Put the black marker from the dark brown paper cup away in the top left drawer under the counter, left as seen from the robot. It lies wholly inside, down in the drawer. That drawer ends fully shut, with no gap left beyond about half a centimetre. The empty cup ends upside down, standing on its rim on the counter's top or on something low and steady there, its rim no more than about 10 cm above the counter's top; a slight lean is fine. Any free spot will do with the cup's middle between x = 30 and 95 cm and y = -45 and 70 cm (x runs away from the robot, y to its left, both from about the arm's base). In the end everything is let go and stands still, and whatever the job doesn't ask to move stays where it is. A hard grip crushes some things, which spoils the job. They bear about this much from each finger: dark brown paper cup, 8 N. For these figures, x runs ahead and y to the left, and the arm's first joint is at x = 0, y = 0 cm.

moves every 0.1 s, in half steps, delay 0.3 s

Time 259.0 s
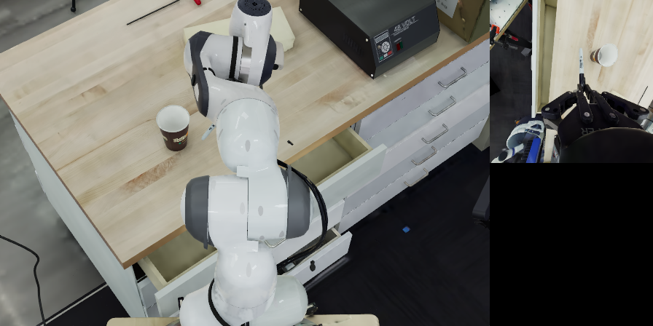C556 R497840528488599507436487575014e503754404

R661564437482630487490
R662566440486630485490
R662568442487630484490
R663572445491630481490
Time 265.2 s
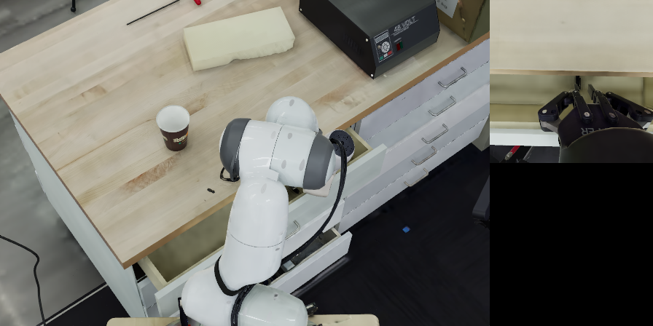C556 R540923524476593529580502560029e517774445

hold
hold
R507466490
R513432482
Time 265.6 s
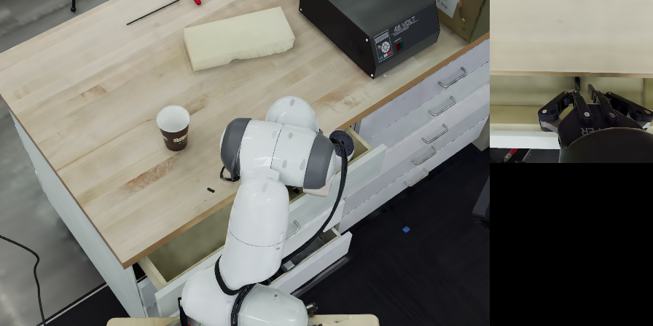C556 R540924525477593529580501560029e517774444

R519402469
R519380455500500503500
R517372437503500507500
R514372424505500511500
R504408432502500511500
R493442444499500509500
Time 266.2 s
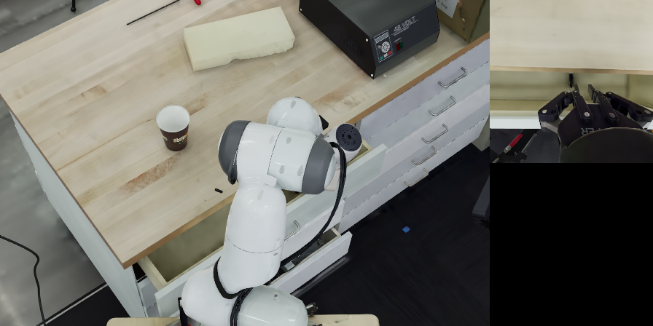C556 R545913525478592532580498560029e516769439

R484472457495498507500
R480492466494498505500
R481498472492498504500
R483496476494498505500
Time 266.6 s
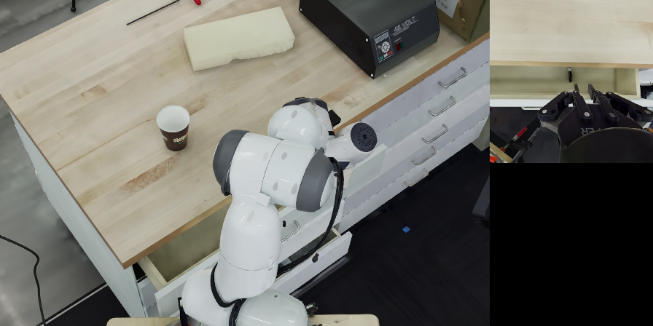C556 R549900520476590536580498559029e514762427

R488492482495500504500
R494490488
R497490493
R497494498
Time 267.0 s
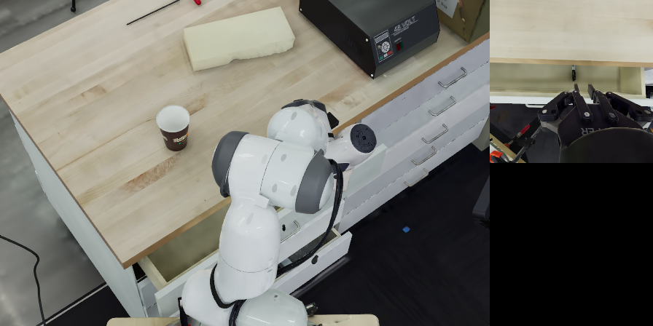C556 R547900517475591533580500561029e514762426

hold
hold
R500504503
R503504502
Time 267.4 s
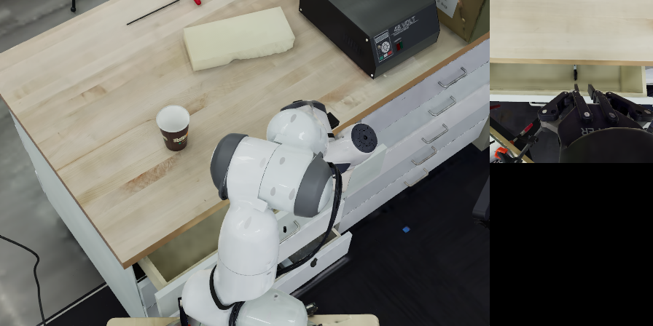C556 R546899516474591533580501560029e513761424

R503504502
R503504502
R503504502
R503504502
R503504502
R528510466503500502500
R556516430505500503500
R571528408508498506500
R573536402510498507500
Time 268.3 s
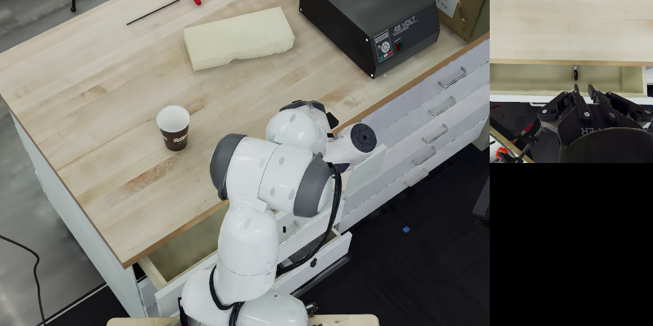C556 R546899515474591533580501560029e513761424

R550562432511498505500
R525588464509498504500
R489588512506496502500
R468582546
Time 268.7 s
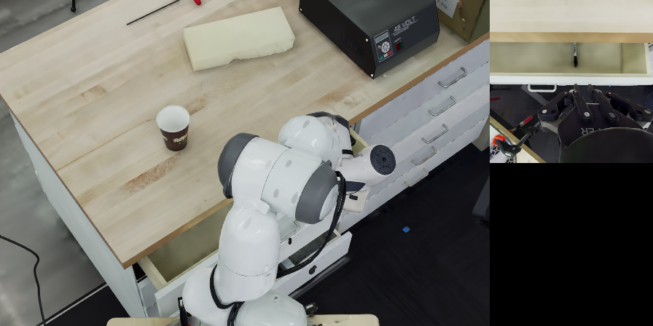C556 R557903503473590534581502559029e516761423

R453554582
R446532601
R441516612
R500500500500500500500
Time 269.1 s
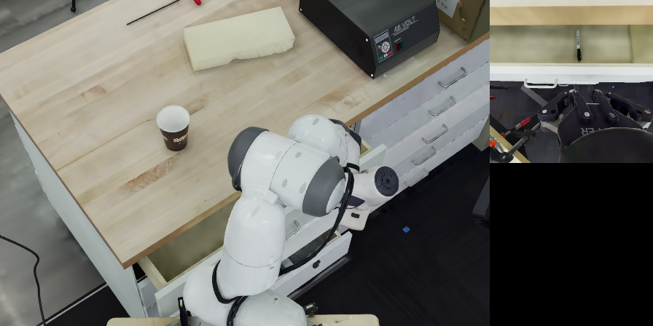C556 R555914501470589535580503560029e520764429

R500500500
R508500489
R508500489
R502498494
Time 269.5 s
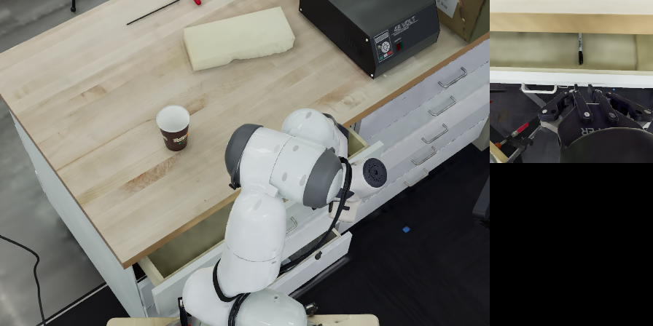C556 R551916506470589534579503561028e519766433

R499498494
R499498494
R499498494
R501498496
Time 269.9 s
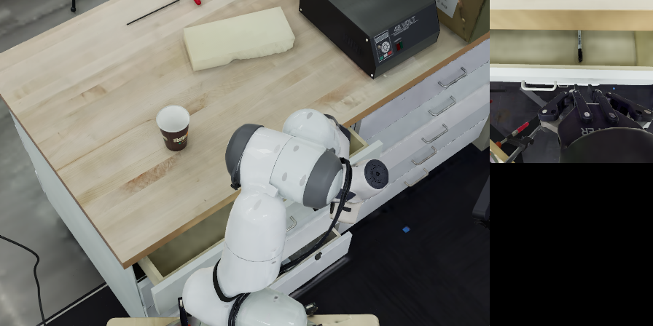C556 R552916505470589534579503561028e519766433

hold
hold
hold
R496498502
R496498502
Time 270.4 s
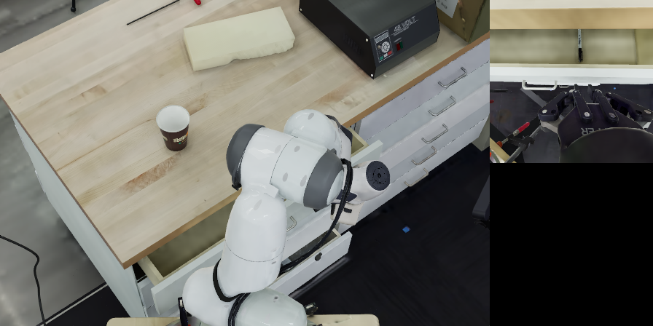C556 R552916504470589534580504560028e520766433

hold
hold
hold
hold
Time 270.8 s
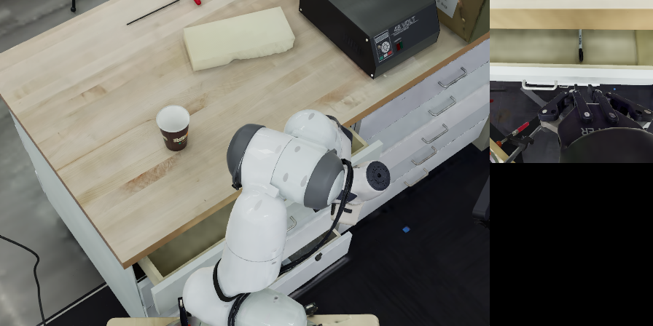C556 R552916504469589534579504561028e520766432

R494498508
R489498516504502498500
R482500526505502496500
R480500532507504497500
R475502543505504496500
R466502556
R452502572
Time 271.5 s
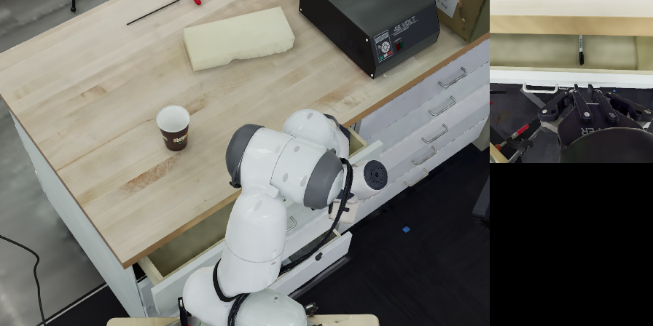C556 R549916506469588536579503561028e519766432

R443502585
R440504592
R441508595
R449510587
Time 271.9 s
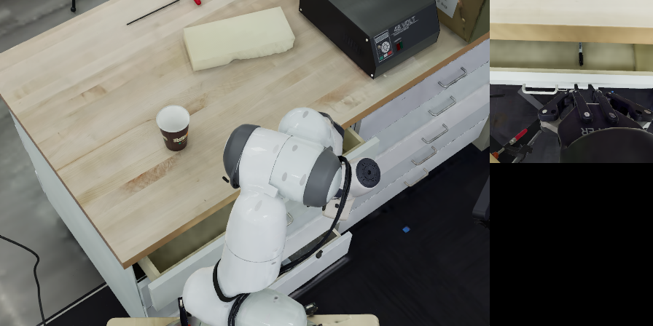C556 R546915509471588537579501561028e518766433

R459514576
R469516566498506499500
R476518559498506499500
R485518546498508499500
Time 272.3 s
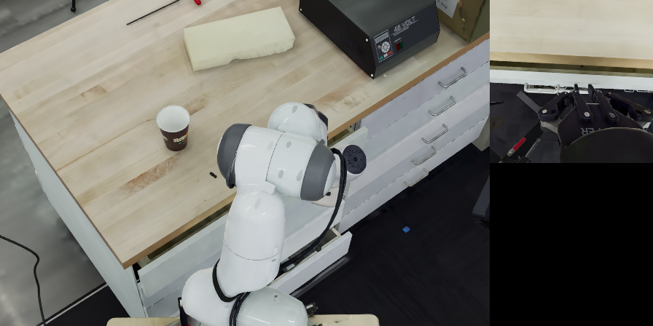C556 R539914518470588537578500563028e516767435

R491518538497508500500
R495518531497508500500
R498518528498508499500
R498518528498508499500
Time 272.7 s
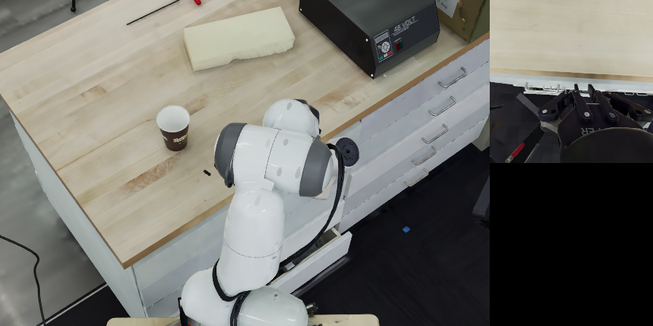C556 R535914523470588538578500563028e515768437

R498518528498506499500
R497516525
R497512522
R498508513
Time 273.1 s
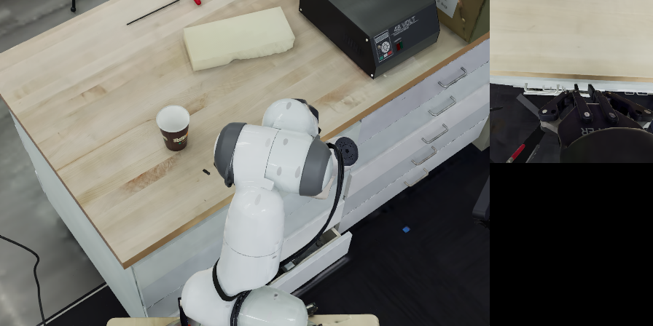C556 R535914524470588538579500562028e515768438

R500502507
R498496506
R497494505
R497494505
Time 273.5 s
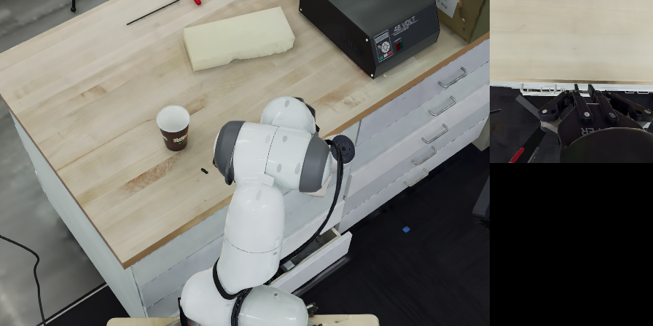C556 R535916526471588537580500560028e515770441

R497494505
R497494505
R497494505
R497494505
R497494505
R497494505
R517486480
R535480454
R543440442
R544404430
R529362427
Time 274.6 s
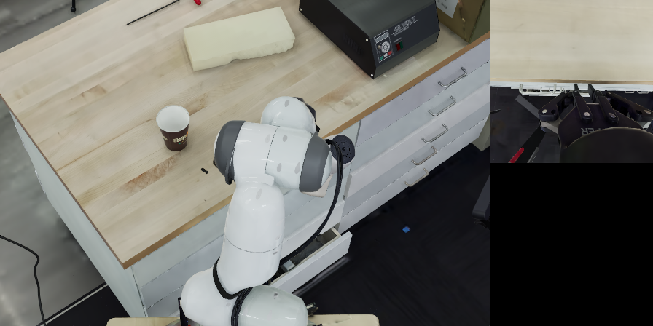C556 R536917526472588537580500560028e515770440

R511338425501496506500
R470332431505492513511
R438338432511490520511
R404350438514486525521
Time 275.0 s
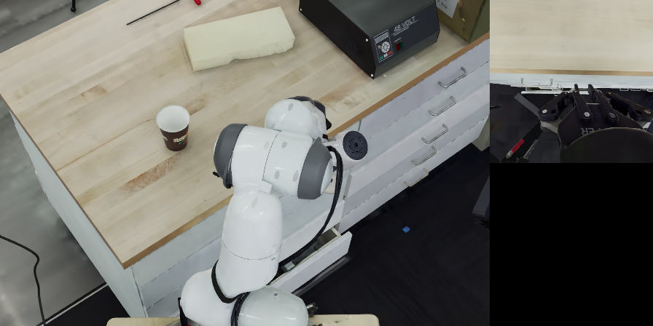C556 R543906524473588539580499560028e514766433

R386362440518482527514
R372380445521480529524
R365394452524480532515
R354424457530480533521
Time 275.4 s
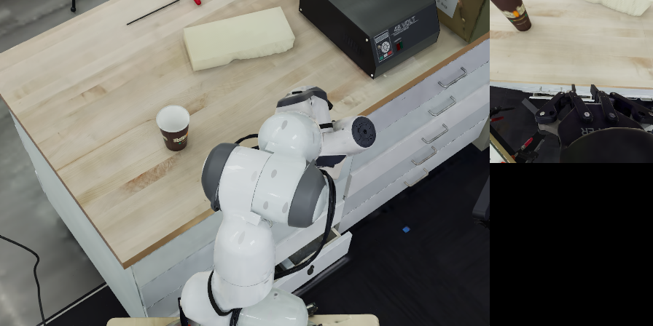C556 R535882523463582544577501564046e509757415

R352450460535480534515
R347488461538478536513
R343516463540478537507
R343538466542480537511
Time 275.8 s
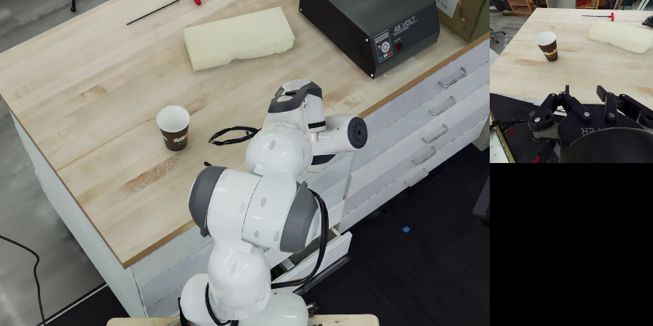C556 R514865523446567550571505571072e505754403

R344552472542482537506
R398548475530488523500
R450540477516492511500
R489522480508496503500
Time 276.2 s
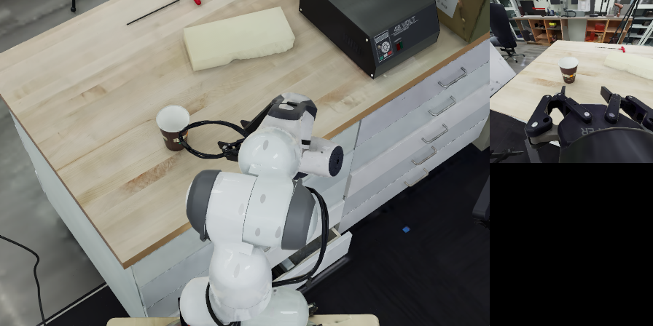C556 R488864522428542555562503578086e504754404

R505506482
R509498484
R510500482
R508502481
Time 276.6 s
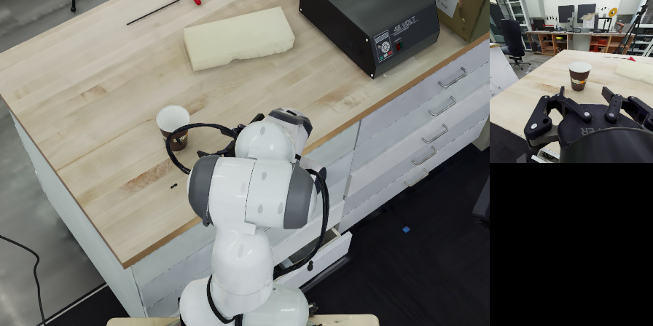C556 R477869522423532555559502581088e505756412

R508502481
R505502482
R502500487
R499496492
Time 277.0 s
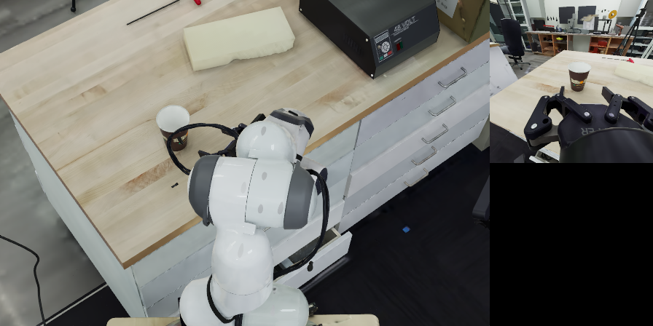C556 R478869521423531556559500581088e505756412

R498494496
R498494496
R498498499
R498500499
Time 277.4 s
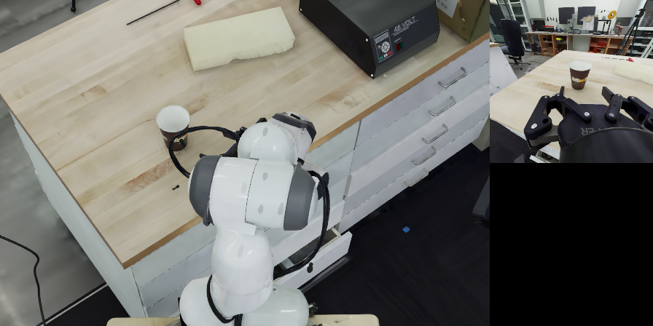C556 R479870520423531556559500581088e505756412

hold
R498504499
hold
hold
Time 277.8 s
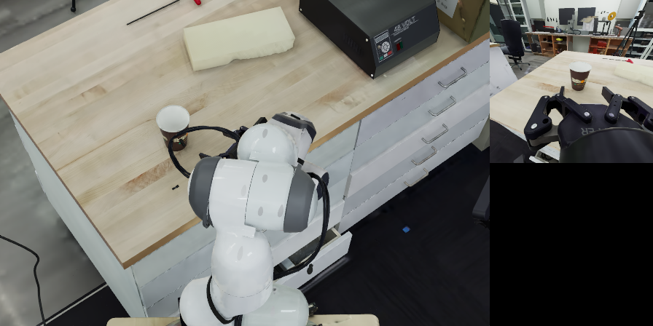C556 R479869519423530556559500581088e505756411

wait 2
R476518520498502499500
R453536540498504499500
R432552560498506499500
R419568575498508499500
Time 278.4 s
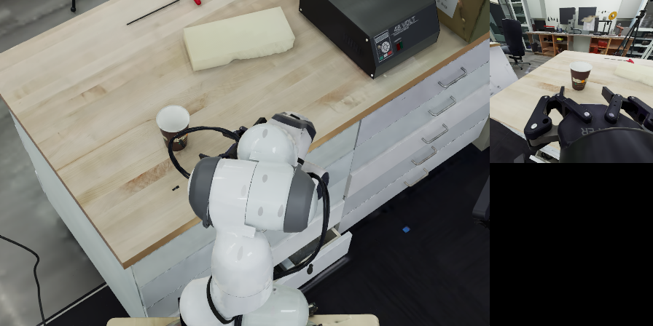C556 R478869519423531556558500581088e505756411

R418574582500506497500
R424576584501506496500
R437570580501506496500
R445562576502506497500
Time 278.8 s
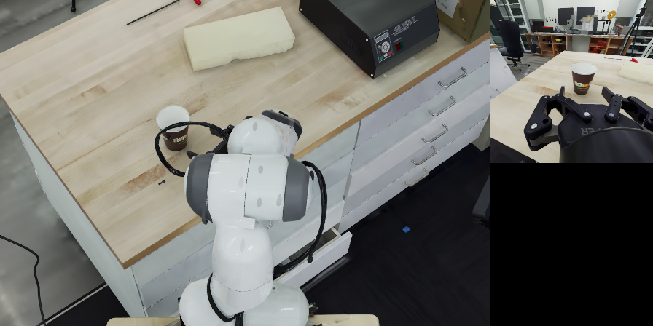C556 R469873524423530557560501580088e503757417

R451556571502504497500
R451552566503504495500
R458546561502504494500
R459540555502504494500
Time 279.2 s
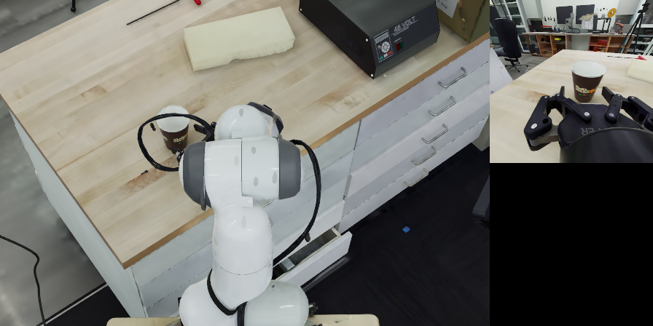C556 R459879532424530557560502580088e500761427

R473532542501504496500
R485526531502504497500
R494524525502506497500
R498522520502506497500
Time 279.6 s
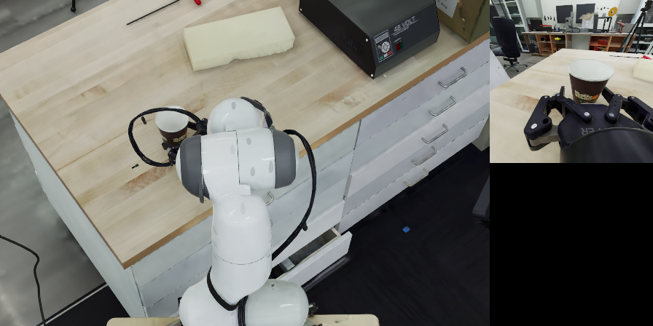C556 R453883538424530557560502580088e498765434

R499520519503506495500
R497518518503504495500
R497516515
R495512511
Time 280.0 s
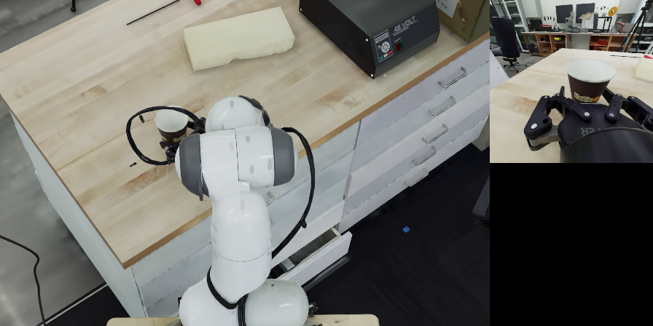C556 R452884539424530557561502580088e498766436

R497508508
R498502503
R500498500
R501496498
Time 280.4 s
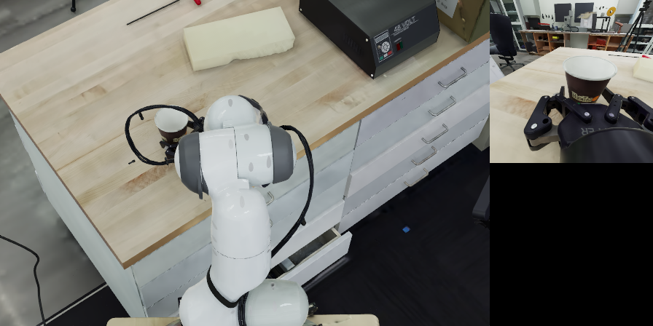C556 R451886541425531559562500579088e498767437

R502496497
R502496497
R502496497
R502496497
R502496497
R502496497
R502496497
R498496499
R496496499
R496496499500500500488
R496496499500500500488
R496496499500500500492
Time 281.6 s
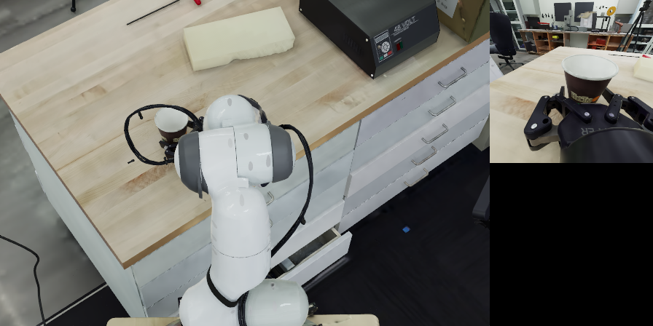C556 R451887542425531559562500579088e497767438

R496496499
R496496499
hold
hold
